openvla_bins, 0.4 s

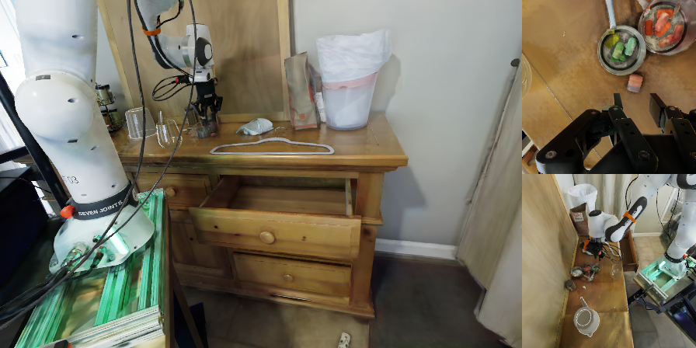R -214 -225 1066, 3 85 53, 74 -37 56, 36. Camera 347, -11 -88 -46

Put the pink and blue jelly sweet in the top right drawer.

128 128 127 128 128 128 103
